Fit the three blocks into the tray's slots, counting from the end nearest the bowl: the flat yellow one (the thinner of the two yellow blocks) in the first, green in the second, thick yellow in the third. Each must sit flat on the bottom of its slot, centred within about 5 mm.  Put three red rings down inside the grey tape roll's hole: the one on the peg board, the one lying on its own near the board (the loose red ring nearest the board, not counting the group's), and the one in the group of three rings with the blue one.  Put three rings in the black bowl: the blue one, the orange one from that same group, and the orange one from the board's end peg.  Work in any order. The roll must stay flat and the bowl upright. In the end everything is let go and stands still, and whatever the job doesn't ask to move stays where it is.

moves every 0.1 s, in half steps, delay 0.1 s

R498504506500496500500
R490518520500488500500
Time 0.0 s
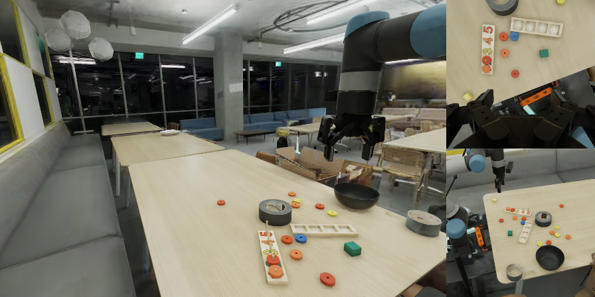C513 R573540376499600502600501507085

R478540541500476500500
R465570566498460499500
R452600586500444497500
R440632602498430496500
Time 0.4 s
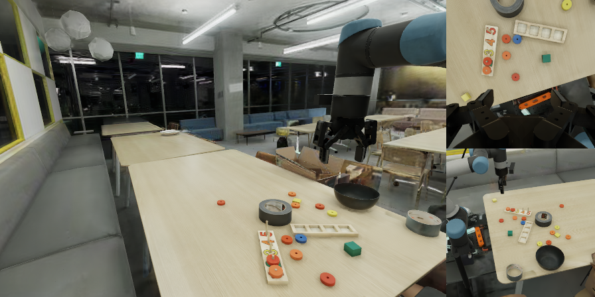C513 R571543381498600503599501515085

R432658609498416496500
R429682609498408496500
R428700604498402496500
R432712592497400498500
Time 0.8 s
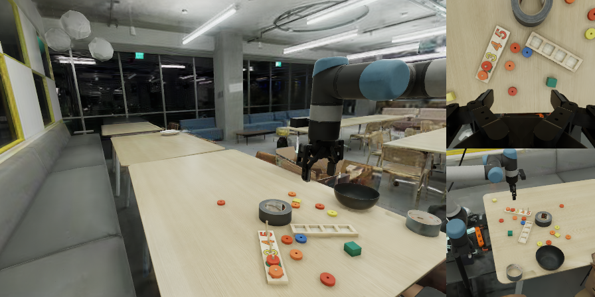C513 R563560394499600502589500546085

R436714577497400498500
R444710560497404498500
R452696544497410498500
R461676528497422498500
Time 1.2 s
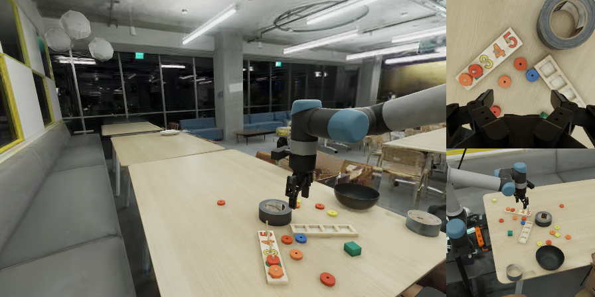C513 R555585405499600501563500578085

R471648515497434498500
R480610507498452499500
R489574502498468499500
R494544498498482499500
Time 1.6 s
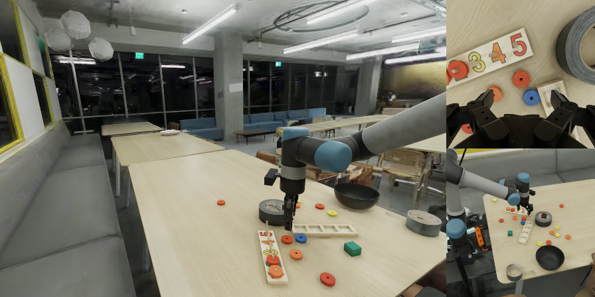C513 R550603408500600501538500593085

R498526496498490499500
R501516496
R502510494
R502508494
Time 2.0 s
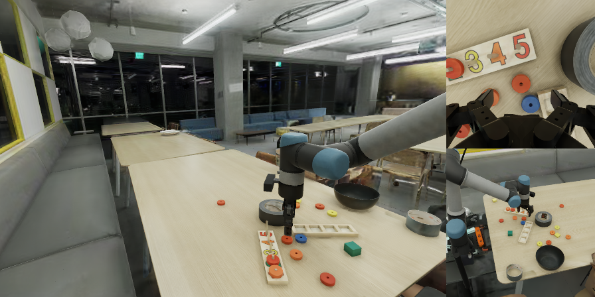C513 R550606409500600500533500595085

R502506494
R501504496
hold
hold
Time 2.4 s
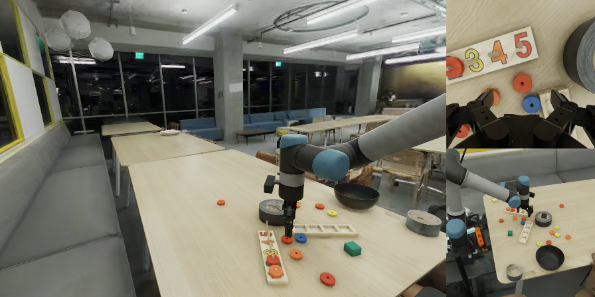C513 R550607408500600500532500595085

hold
hold
R498506503500502500466
R494514505500502500466
R492520504500502500466
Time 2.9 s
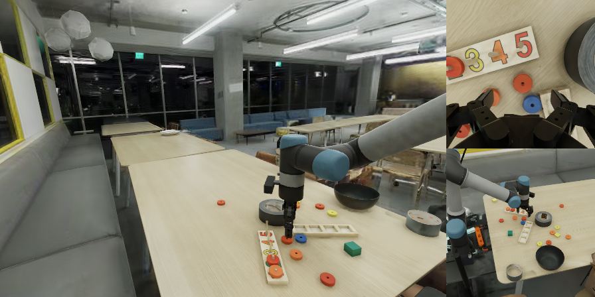C513 R550607408500600500532500595085

R492524504
R495528504500500500474
R496532502500500500490
R499530502
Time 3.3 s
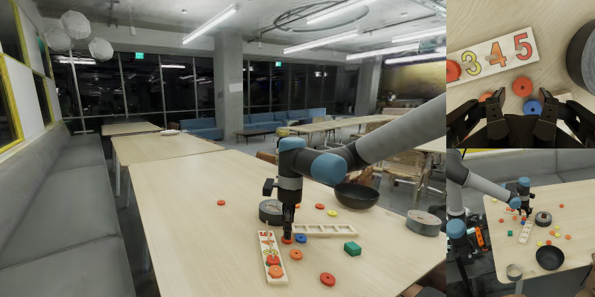C513 R549610408500600500532500595051

R499530502
R499524502
R499520502
R499514502
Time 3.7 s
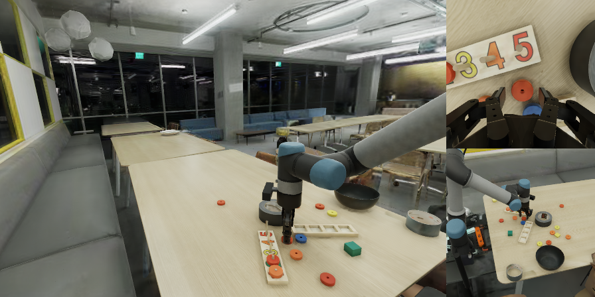C513 R549614408500600499532500595051

R500508500
R500504500
hold
hold
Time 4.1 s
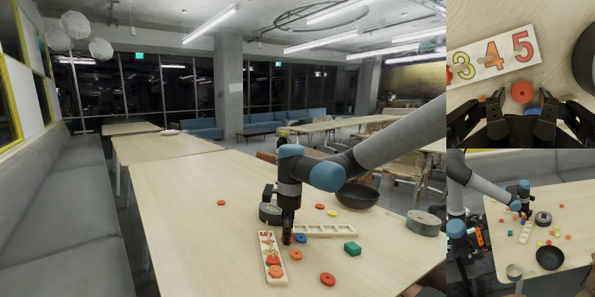C513 R549615408500600500532500595051

hold
R499498502500500500460
R499498502500500500460
R500498500500500500460
R500496500
